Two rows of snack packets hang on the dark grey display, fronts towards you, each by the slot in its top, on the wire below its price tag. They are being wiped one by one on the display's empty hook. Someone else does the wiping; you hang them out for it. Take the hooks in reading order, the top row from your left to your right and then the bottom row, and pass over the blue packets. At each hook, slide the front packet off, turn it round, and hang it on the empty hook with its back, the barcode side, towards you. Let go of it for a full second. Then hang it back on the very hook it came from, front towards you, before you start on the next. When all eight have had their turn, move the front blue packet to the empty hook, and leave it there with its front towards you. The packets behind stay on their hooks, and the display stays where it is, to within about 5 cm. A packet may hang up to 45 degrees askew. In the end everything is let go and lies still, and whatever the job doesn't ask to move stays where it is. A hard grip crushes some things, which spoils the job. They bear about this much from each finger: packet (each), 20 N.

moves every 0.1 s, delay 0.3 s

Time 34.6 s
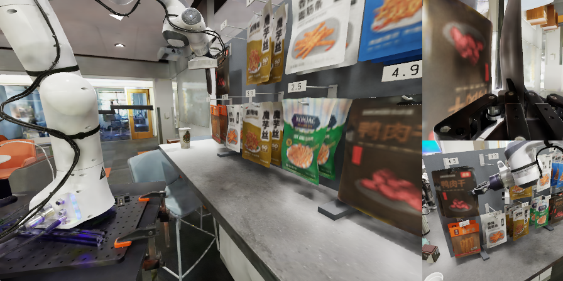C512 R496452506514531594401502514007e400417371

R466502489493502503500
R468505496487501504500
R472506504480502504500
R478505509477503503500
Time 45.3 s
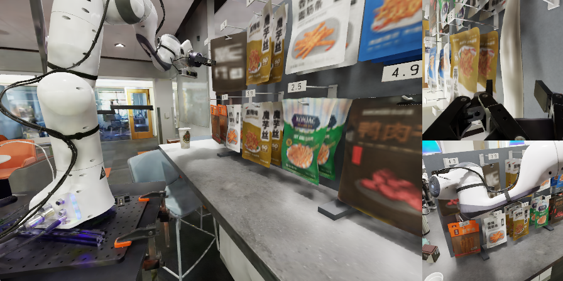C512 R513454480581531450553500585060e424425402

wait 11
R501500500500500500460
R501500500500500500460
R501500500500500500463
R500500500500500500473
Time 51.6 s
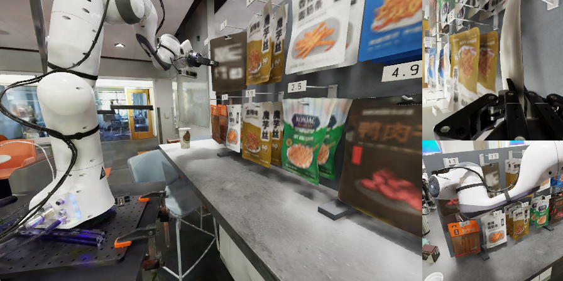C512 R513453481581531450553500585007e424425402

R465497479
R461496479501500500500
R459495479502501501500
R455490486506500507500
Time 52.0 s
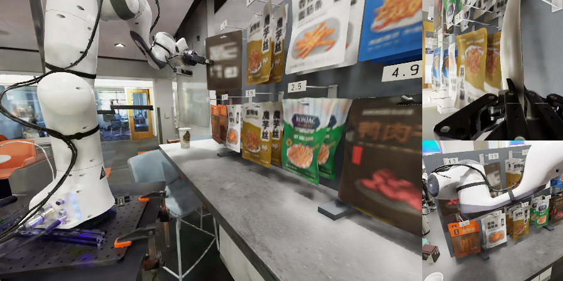C512 R506452479580532450553501585007e420423399

R452486493510498512500
R463487496509498511500
R468485503509495514500
R471487510510492517500
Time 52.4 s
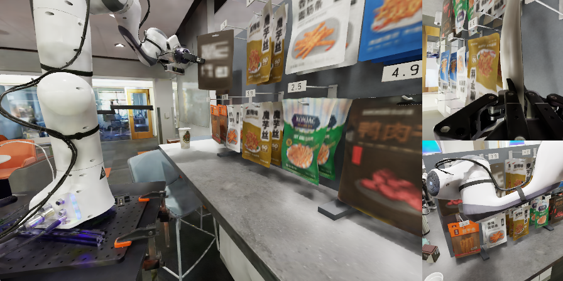C512 R493451475578539451552501585007e412420394

R473490514511488520500
R475490516512486521500
R479491514511483520500
R482493513510482518500
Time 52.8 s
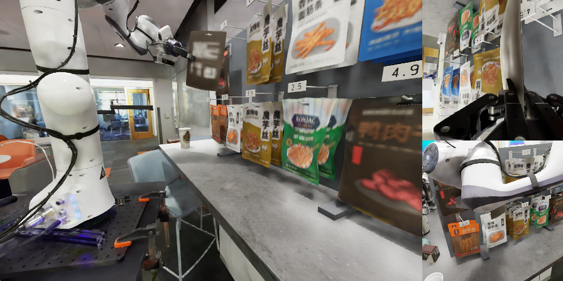C512 R483448476574552458548502588007e406419389

R485496511508480517500
R486500509506478515500
R488505508504477513500
R489507506503476511500
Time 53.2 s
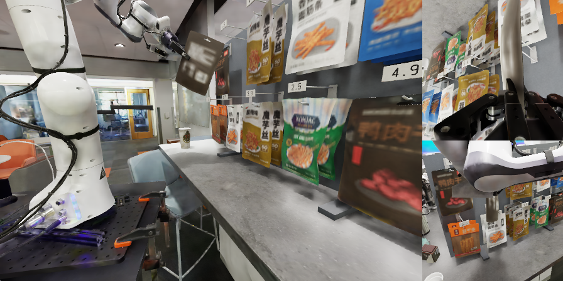C512 R476446482566572478530501595007e400418383

R490509505503475510500
R491510504502474509500
R492511503502473507500
R493512502502473505500
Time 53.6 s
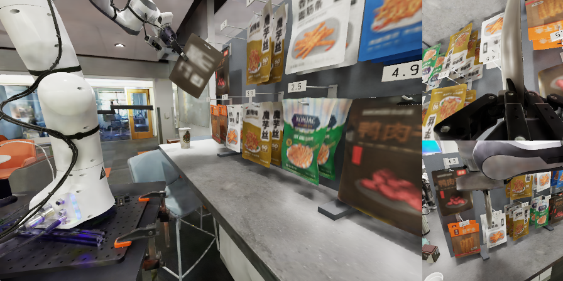C512 R473447485559580493510502600007e396417378

R495513501502473503500
R495514501502473502500
R497514500502473500500
R497514500503472499500
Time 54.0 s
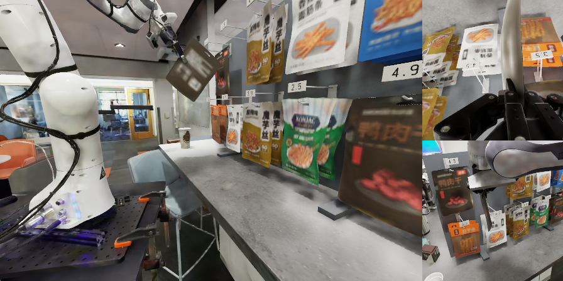C512 R471450487553585508482502598007e393418372

R498514500504472498500
R498513499505473497500
R499512499506473496500
R499512499507473496500
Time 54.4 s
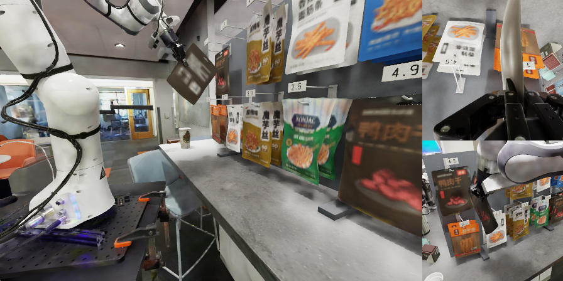C512 R472454489548585522455502589007e391418366

R500511500508474495500
R501510500510474495500
R501508501512475494500
R502506501513476494500
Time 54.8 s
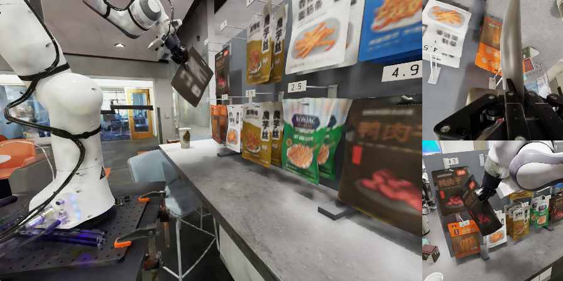C512 R473458490543581540430502571007e390419358

R502503502515477494500
R502501503517478494500
R503498504519479494500
R504496505520480494500
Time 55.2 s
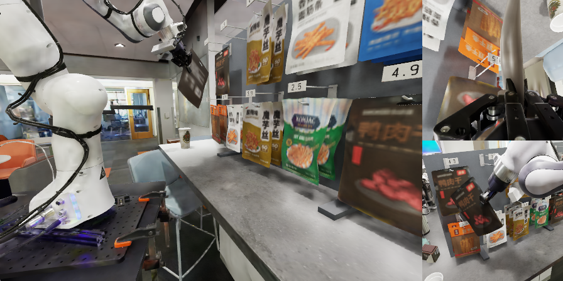C512 R475460491536574557414502552007e394420352

R506491507522482494500
R507488509523484495500
R511481513525486495500
R514477516525488496500
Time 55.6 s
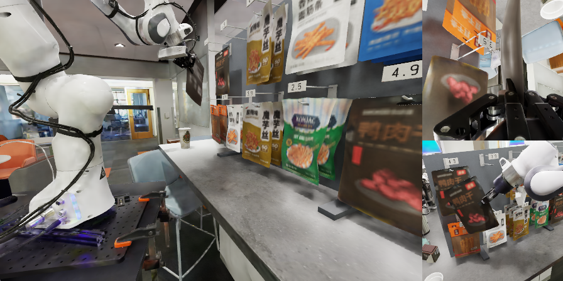C512 R478460493529561574406502535007e402421346

R517480517520490499500
R517486515514492501500
R517488514510494502500
R515488511507496501500
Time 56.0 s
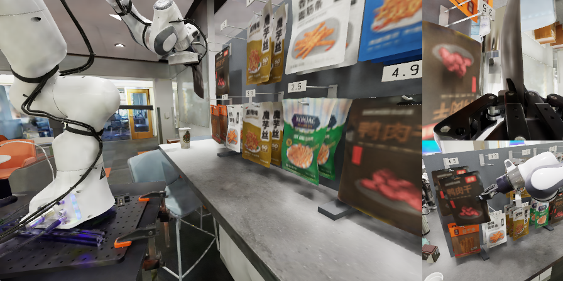C512 R483454498521539590402503521007e422425340

R514490511505498501500
R513492510504499501500
R513495510503500502500
R512496509
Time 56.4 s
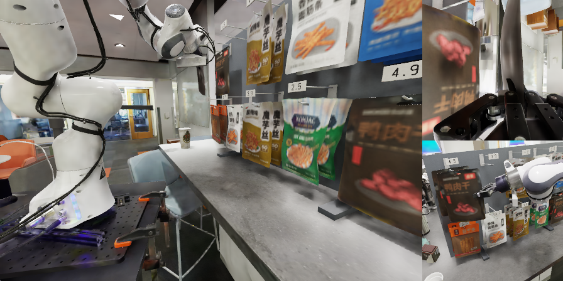C512 R488452500516533593401502516007e434429339

R512497509
R512497509
R512497509
R509498508
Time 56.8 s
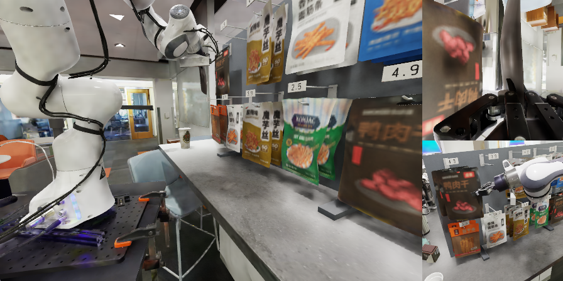C512 R490452501515532593401501516007e437430340

R506498507
R504499506
R504499505
R504499505
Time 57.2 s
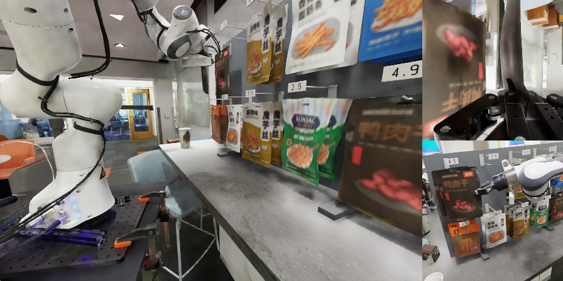C512 R492451502515531594401501516007e438430341

R504499505
R503499505
R502499504
R501500502
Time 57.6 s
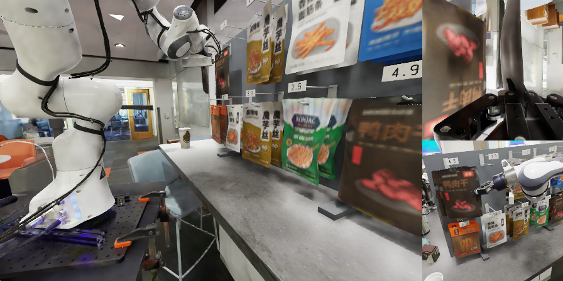C512 R493451503515531594401500516007e439430341

hold
hold
hold
R504500501
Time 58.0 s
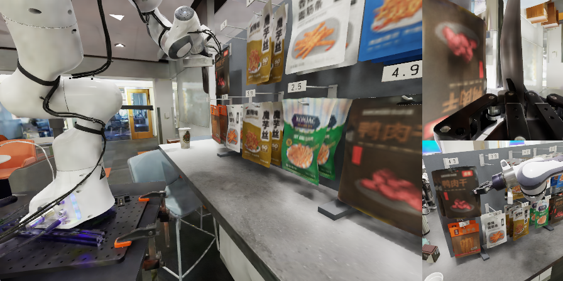C512 R493451504515531594401499516007e440431342

R508500503
R511500505
R512500506
R511501507
R511501506
R507501505
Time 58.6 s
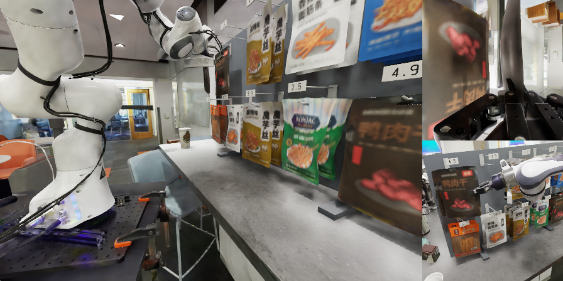C512 R496451504515530594401499516007e441431343

R507501504
R506502504
R506503504
R506505504
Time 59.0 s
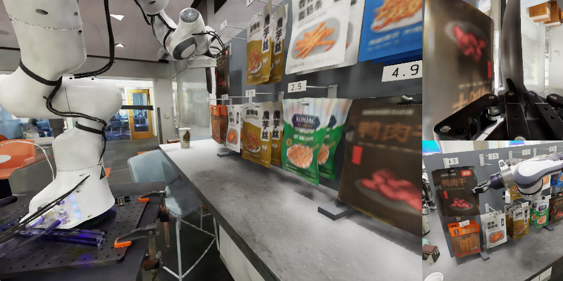C512 R499451506516530594401499517007e443431345

R506506504
R504505503
R502503502
R500502501
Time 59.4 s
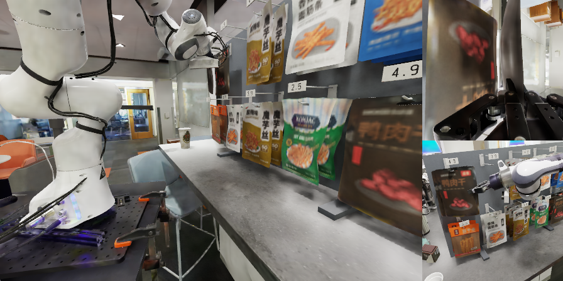C512 R501452507516530594401499517007e444432346

R500501501
hold
R499501500499499500527
R499500500500499499527
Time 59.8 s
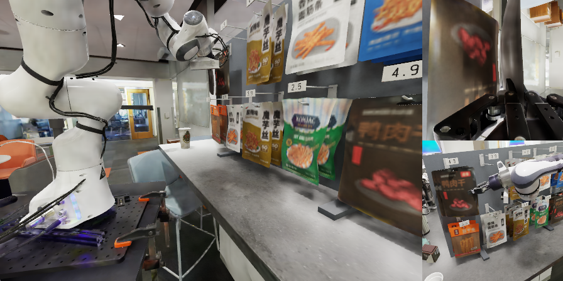C512 R502453507516530594401499517007e445432347

R500500500500500499524
R499501500500500500515
R499501500500500500506
hold
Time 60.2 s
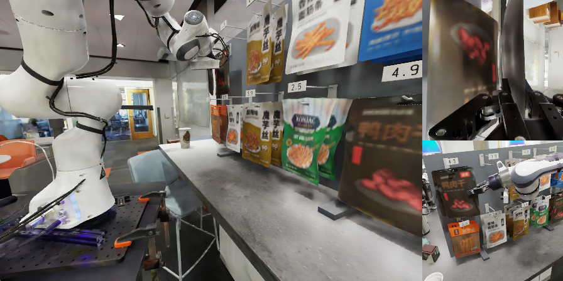C512 R502453507515531594401500516028e445432347

hold
hold
hold
hold
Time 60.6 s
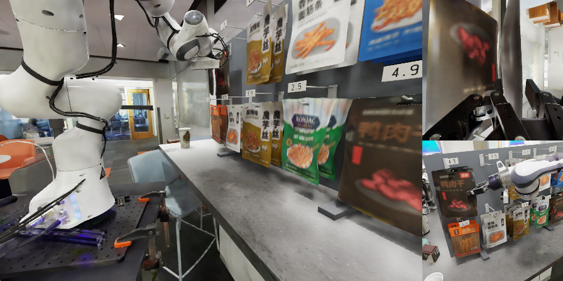C512 R502453507515531594401500516034e445432347

hold
hold
R500493499498500501500
R500484498496500501500
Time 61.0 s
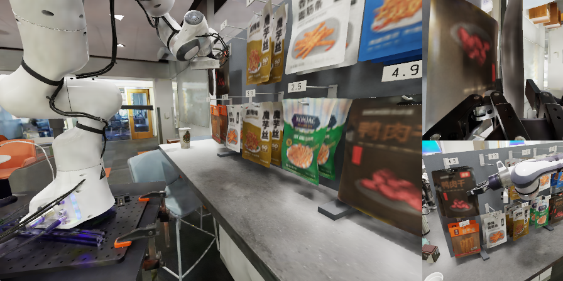C512 R502453507515531594401500516034e445432347

R500469497493500501500
R502456495489501501500
R504451495487503501500
R505452496485505501500
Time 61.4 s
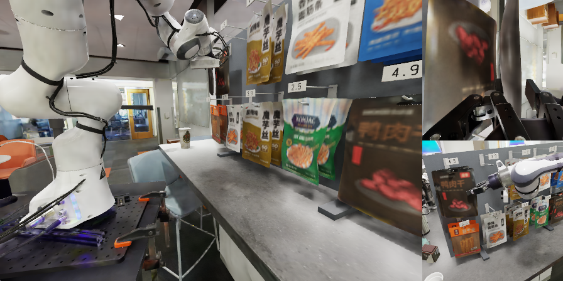C512 R501451508513532594401500514034e444431347

R508460499486508502500
R510468500487511502500
R515478501490515501500
R518486500492519501500
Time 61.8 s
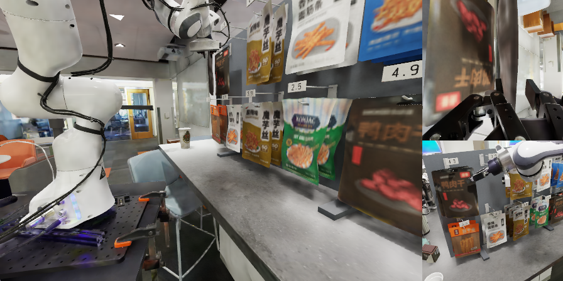C512 R500436505512540591401499514034e435426348

R521494499494523501500
R522499499496525501500
R521498500498523501500
R519495501499520501500
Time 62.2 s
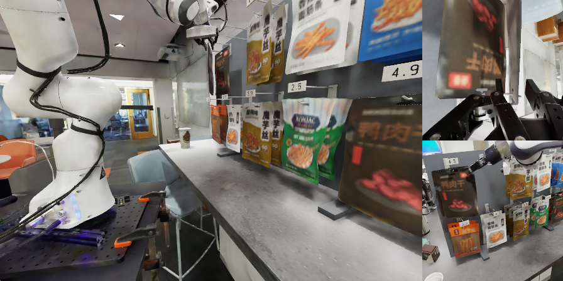C512 R503428505523547585404500526034e425421354

R514487501500513500500
R511478501501508500500
R507471499501505500500
R504469498500504500500
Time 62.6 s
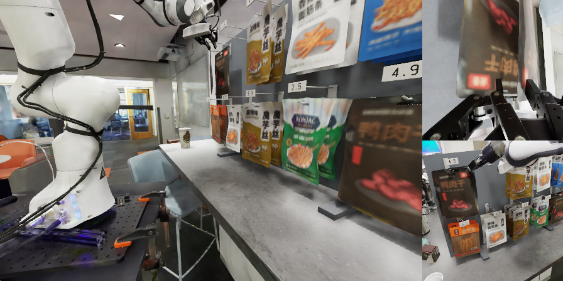C512 R507427504539550577411500545034e418418360

R500467495499504501500
R497467493499505501500
R490474484498507501500
R483481475498509501500
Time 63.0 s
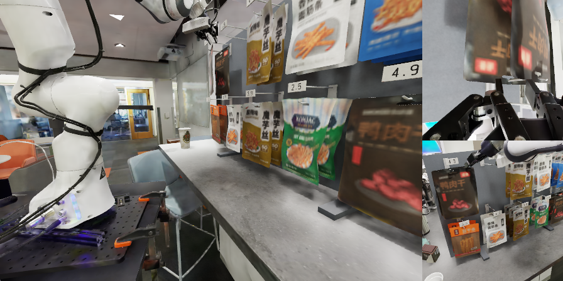C512 R509418503543549576413500549034e416418361

R476493466498510502500
R470502459499511502500
R472508462499509503500
R475504458499512503500
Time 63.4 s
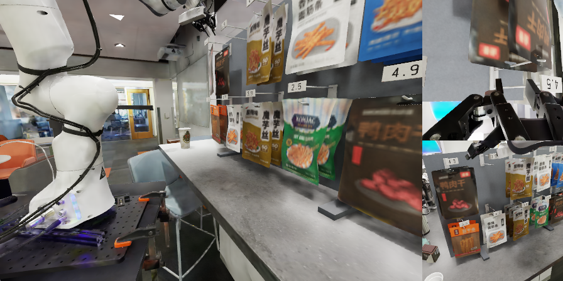C512 R507411500548550572416501555034e413418360

R479497455499516503500
R485496464499514502500
R493493463499516502500
R502492460498519502500
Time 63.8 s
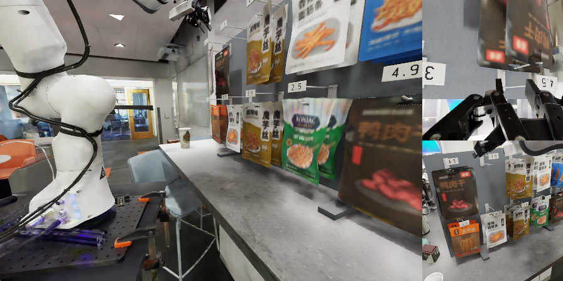C512 R501410490555551566423500564034e407419353

R505494467498517502500
R508491464498518502500
R511488463499520502500
R510489467499517501500
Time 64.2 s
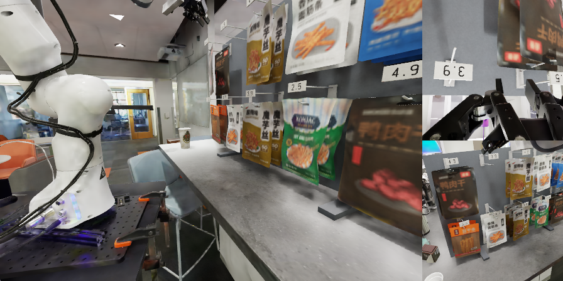C512 R500407479564552556434500575034e400420349

R510489465499519501500
R510489462499521502500
R507492469499518501500
R506492469499519501500
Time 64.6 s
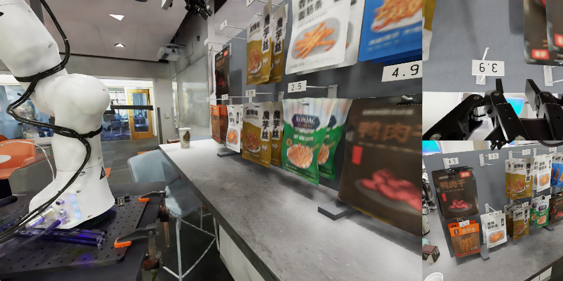C512 R504403467573553542450500587034e396420350

R505494467499522501500
R504495466499525501500
R502494468500527501500
R501496480500519500500
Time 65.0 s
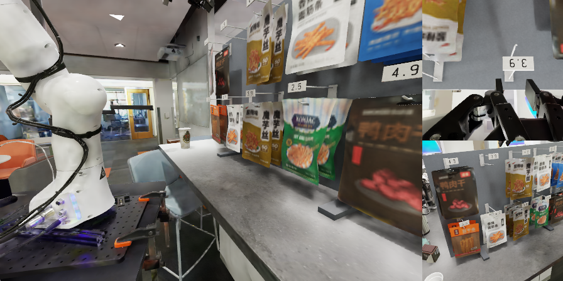C512 R507401456579554527468500595034e392420352

R501497485500519500500
R502499487500521500500
R502500491499517501500
R501500494499519501500
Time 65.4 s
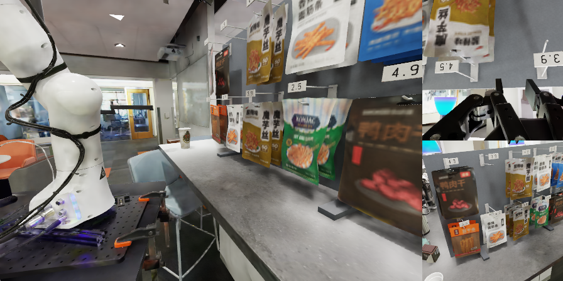C512 R507399447584554509490499599034e389420355

R502500494499521501500
R504500494500525500500
R506500496500526500500
R506501500500519501500
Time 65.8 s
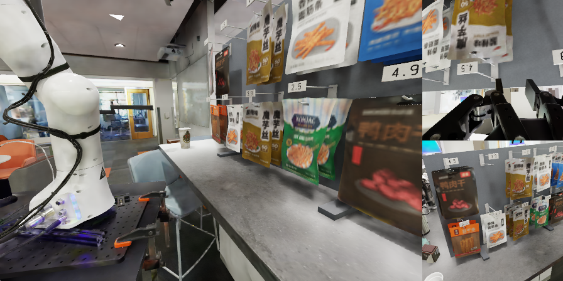C512 R507399443584554495506499600034e389419360

R508502503500514502500
R509503503500512502500
R509503502500512502500
R507503503500509502500
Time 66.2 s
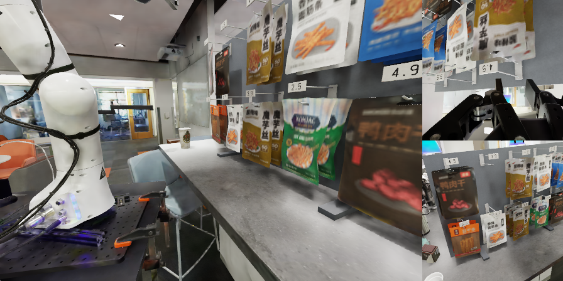C512 R508399440581553475530499595034e393417368

R505503505500505502500
R502503505500503502500
R500502504
R498502504
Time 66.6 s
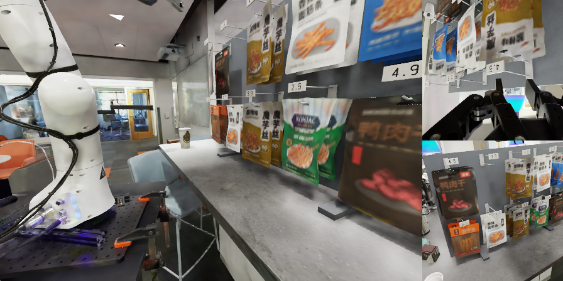C512 R510399440578553468539499592034e397417372

R498502504
R499503504
R500503503
R500503502
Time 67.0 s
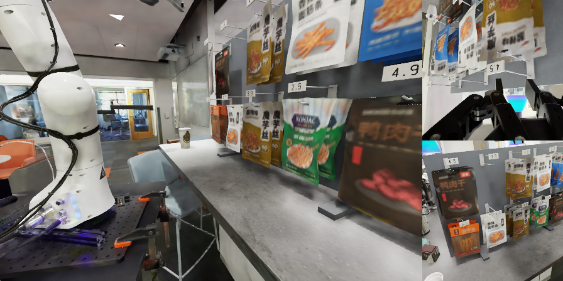C512 R511399440578553466540499592034e398417374

R500502501
hold
R498501500
R498501500
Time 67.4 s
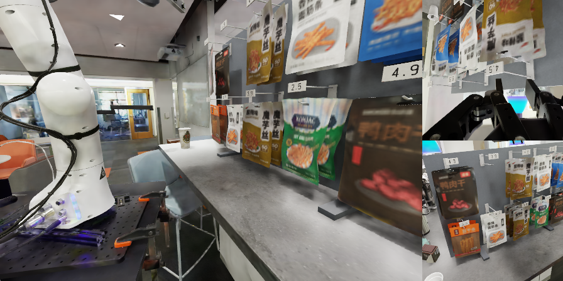C512 R511400441577553465541500591034e399417375

hold
hold
hold
hold
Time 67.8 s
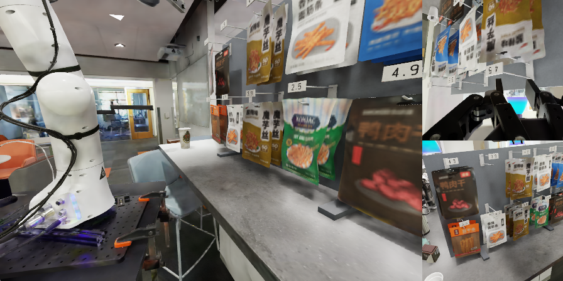C512 R511400441577554466541500591034e399417375

R507504498499499500526
R514508497499499500526
R528515497499499500523
R539521498500499499513
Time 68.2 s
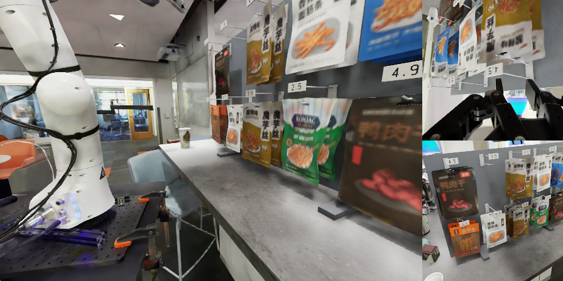C512 R511400441577554466541500591037e399417375

R541521500
R543524502
R543525504
R542525505
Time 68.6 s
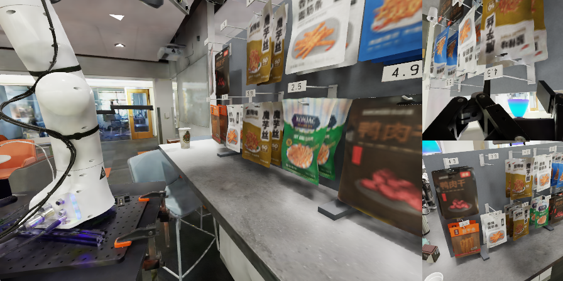C512 R517403440576555465541500591060e400417376

R543526506
R544527507
R534521506
R531520504500500497500
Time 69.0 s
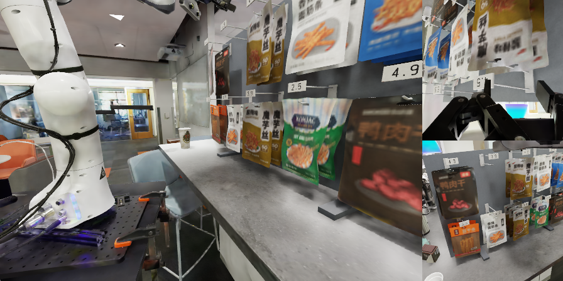C512 R528410440576555465541501591059e405417378

R529520502499500496500
R527519499499500496500
R526521496500500496500
R521519493500500496500
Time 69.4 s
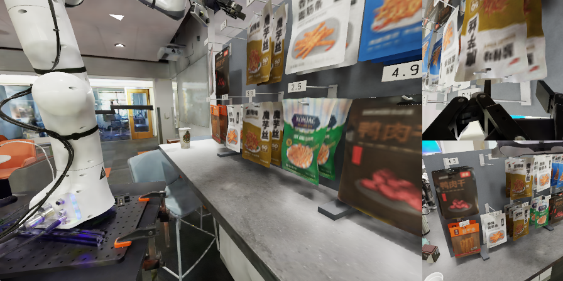C512 R538417441575556466541501591059e410417380

R517516491500499496500
R510512490499500496500
R504508490499501496500
R497505489499502495500
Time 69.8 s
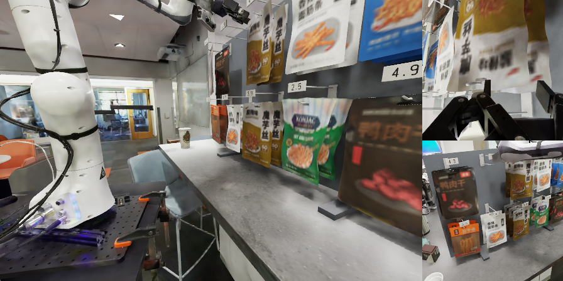C512 R545424439575556465542501591059e412418381

R493502489499503495500
R489502486499505495500
R487503485499506495500
R485505484498507495500
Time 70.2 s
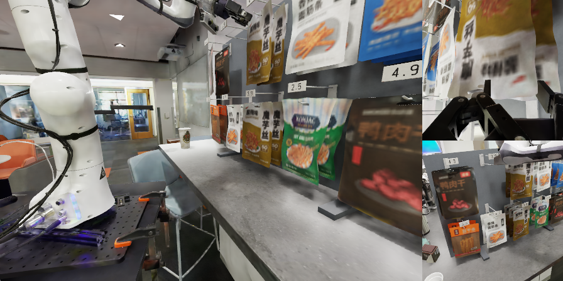C512 R546426436575555463544501590059e412417380

R485507484497507494500
R486512485497506494500
R487515486496506493500
R489521488496505492500
